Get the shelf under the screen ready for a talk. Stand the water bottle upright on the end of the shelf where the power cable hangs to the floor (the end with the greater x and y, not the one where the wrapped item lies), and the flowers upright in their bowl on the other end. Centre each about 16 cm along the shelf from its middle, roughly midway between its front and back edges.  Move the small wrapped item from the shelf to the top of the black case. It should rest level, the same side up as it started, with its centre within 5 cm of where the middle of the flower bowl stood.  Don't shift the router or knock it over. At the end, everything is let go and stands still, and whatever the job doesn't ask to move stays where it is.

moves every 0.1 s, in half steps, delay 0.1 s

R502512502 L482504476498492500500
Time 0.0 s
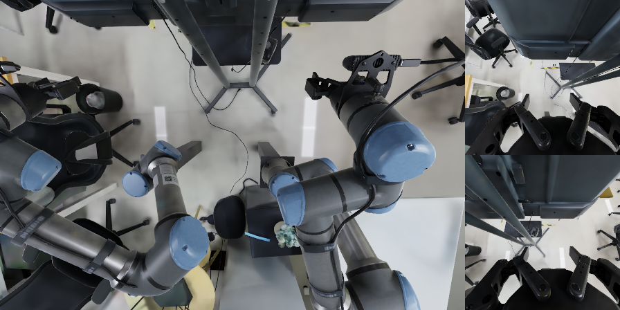C602 R552644277500586551600500501088 L371648276501588547600497502088

R504526502502500502500 L465508452494484501500
R506548505504502504500 L436514413490470501500
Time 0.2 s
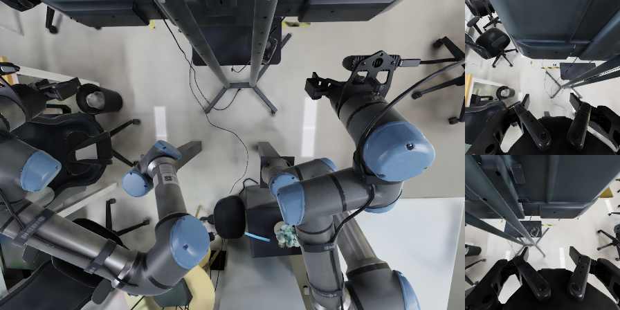C602 R552646277500586551600500501088 L368649272499589546600497507088

R507560507503502506500 L422518392488462501500
R509576509503502506500 L410522372486454499500
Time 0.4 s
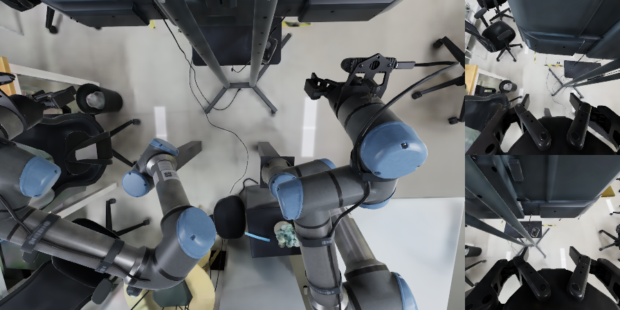C602 R553651278498585552600502500088 L361650263494590543598498518088

R511584511505502507500 L410524370486454499500
R511592511505502509500 L413526369488454499500
